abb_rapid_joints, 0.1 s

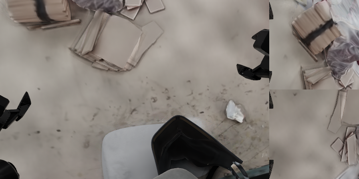R joints -4 -34 -15 -126 38 50 85, 475 -394 232, 60 19 -78, 67 -65 36, 83. L joints -4 20 6 -127 -32 46 -59, 540 272 226, 78 -32 -53, -57 -70 -42, 84. Camera 142 16 1103, 32 -8 -94, -24 -97 0
T_ROB_R: MoveAbsJ [-4.1,-33.8,-14.7,-125.6,38.3,49.9,85.0], vmax, fine, tool0;
T_ROB_R: g_MoveTo 82.6;
T_ROB_L: MoveAbsJ [-3.7,20.2,5.7,-127.0,-31.5,45.9,-59.0], vmax, fine, tool0;
T_ROB_L: g_MoveTo 83.9;

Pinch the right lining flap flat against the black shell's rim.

T_ROB_R: MoveAbsJ [-5.2,-43.1,-6.4,-128.9,41.0,44.4,89.3], vmax, fine, tool0;
T_ROB_R: g_MoveTo 83.0;
T_ROB_L: MoveAbsJ [4.2,25.8,2.9,-131.6,-33.1,32.3,-56.6], vmax, fine, tool0;
T_ROB_L: g_MoveTo 83.0;
